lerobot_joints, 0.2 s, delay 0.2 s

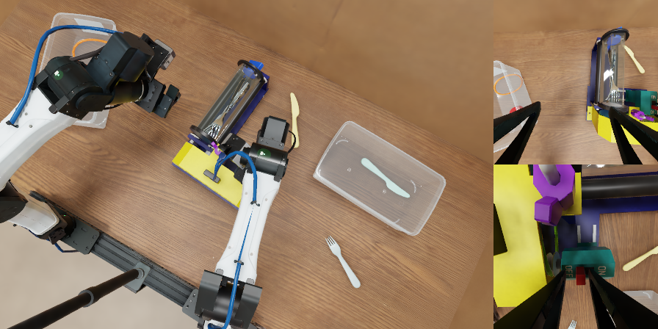R joints 15 113 100 -72 -10 -69, 381 -129 131, 1 18 -98, 99 -12 -1, 34. L joints -18 103 113 -69 -7 -12, 427 131 270, 47 -4 -88, -8 -100 0, 92. Camera 271 -180 959, 14 8 -99, 49 -87 0
{"right_j1.pos": 14.6, "right_j2.pos": 113.5, "right_j3.pos": 99.7, "right_j4.pos": -71.6, "right_j5.pos": -10.2, "right_j6.pos": -69.1, "right_grip.pos": 36, "left_j1.pos": -18.2, "left_j2.pos": 102.7, "left_j3.pos": 113.0, "left_j4.pos": -68.9, "left_j5.pos": -6.9, "left_j6.pos": -12.2, "left_grip.pos": 99}

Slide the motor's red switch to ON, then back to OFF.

{"right_j1.pos": 14.1, "right_j2.pos": 114.2, "right_j3.pos": 107.7, "right_j4.pos": -78.4, "right_j5.pos": -10.1, "right_j6.pos": -70.4, "right_grip.pos": 37, "left_j1.pos": -18.2, "left_j2.pos": 102.7, "left_j3.pos": 113.0, "left_j4.pos": -68.9, "left_j5.pos": -6.9, "left_j6.pos": -12.2, "left_grip.pos": 100}
